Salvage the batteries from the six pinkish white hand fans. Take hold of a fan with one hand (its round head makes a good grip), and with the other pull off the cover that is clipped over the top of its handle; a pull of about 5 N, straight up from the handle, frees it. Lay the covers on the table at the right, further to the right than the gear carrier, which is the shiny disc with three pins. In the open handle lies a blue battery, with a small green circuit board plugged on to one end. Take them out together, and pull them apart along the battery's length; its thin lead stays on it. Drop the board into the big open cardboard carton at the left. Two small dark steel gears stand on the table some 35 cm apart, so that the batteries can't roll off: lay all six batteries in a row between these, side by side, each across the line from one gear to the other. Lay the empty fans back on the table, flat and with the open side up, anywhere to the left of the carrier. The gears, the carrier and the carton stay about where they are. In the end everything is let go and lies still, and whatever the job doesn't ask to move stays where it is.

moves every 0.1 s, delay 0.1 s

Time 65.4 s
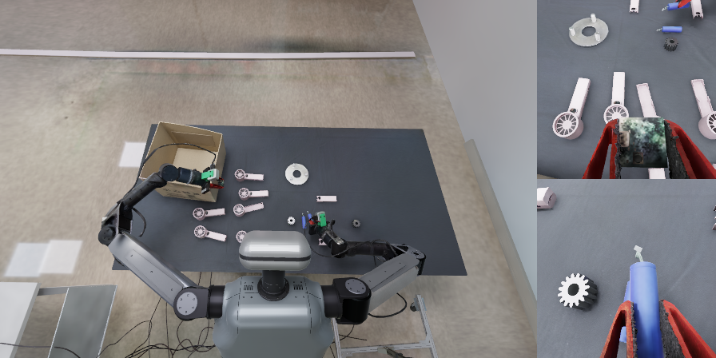C568 R561795309472567569596524516019 L448741342577564507508501400027

R506523498497519503490 L441492533500489498490
R501525498498512502490 L448498529500491498490
R497527499499505501490 L455501526500492499490
R499523499 L468503519499494499490
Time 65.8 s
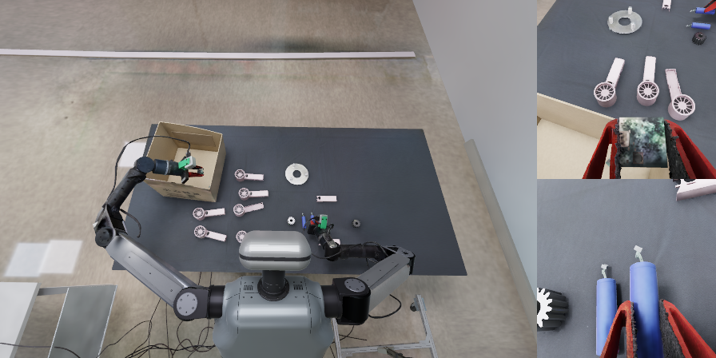C568 R563804309484568572596526497019 L428739353577562517520501402027

R499517499 L478503515499496499490
R499511499 L491504508499499499522
R499508499 L500503503499500500522
R499503500500499501514 L505503501499501500517
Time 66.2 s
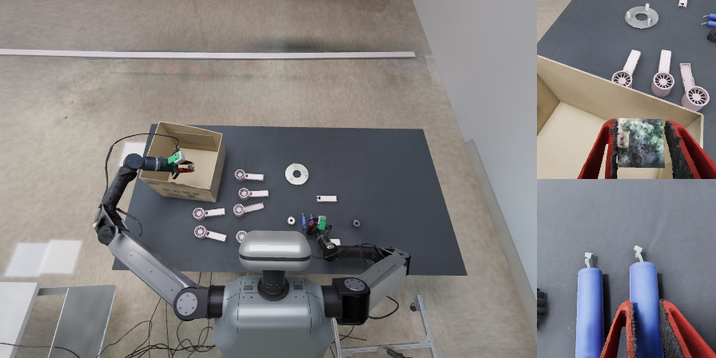C568 R563810309485568572596526496019 L419739358576561521525501403037

R499501500500499501509 L504503500
R500501500500500500505 L504503500
L503503500
L503502500
